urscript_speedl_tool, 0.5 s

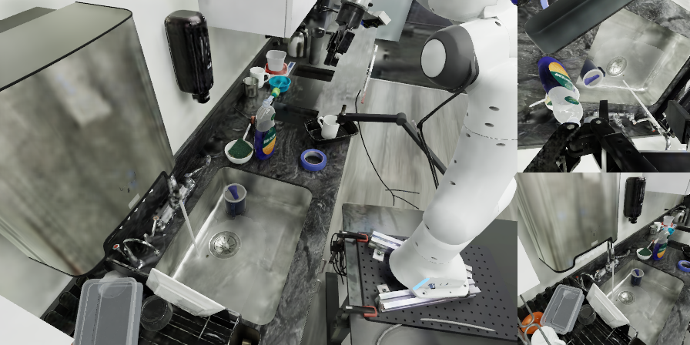R 230 445 902, -34 85 -40, 9 -40 -91, 59. Camera 867, 0 73 69, 100 0 0

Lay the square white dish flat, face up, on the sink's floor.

speedl(in_tool([-0.067, 0.080, 0.068, -0.05, 0.13, 0.09]), a=5)
rq_move(96)
